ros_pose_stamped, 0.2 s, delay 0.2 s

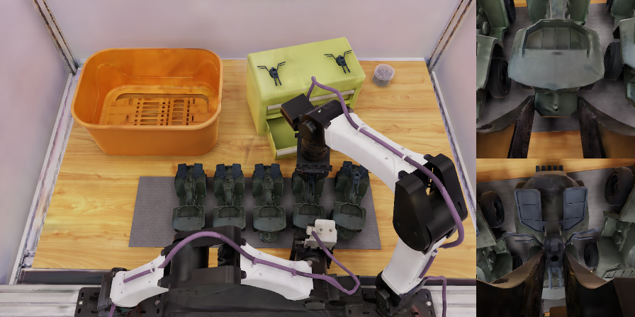R 282 -142 107, 22 -9 -97, -10 -99 7, 17. L 154 -133 40, 96 -5 -28, -6 -100 -1, 42. Camera -183 21 969, 51 2 -86, 1 -100 -1
right_pose: {position: {x: 0.2819, y: -0.1420, z: 0.1072}, orientation: {x: 0.992, y: -0.046, z: 0.114, w: 0.039}}
right_gripper: {position: 0.0167}
left_pose: {position: {x: 0.1537, y: -0.1334, z: 0.0400}, orientation: {x: 0.800, y: -0.028, z: 0.599, w: 0.012}}
left_gripper: {position: 0.0424}

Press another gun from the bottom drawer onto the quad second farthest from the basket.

right_pose: {position: {x: 0.2830, y: -0.1419, z: 0.1071}, orientation: {x: 0.992, y: -0.046, z: 0.114, w: 0.039}}
right_gripper: {position: 0.0519}
left_pose: {position: {x: 0.1537, y: -0.1335, z: 0.0400}, orientation: {x: 0.800, y: -0.027, z: 0.599, w: 0.012}}
left_gripper: {position: 0.0286}
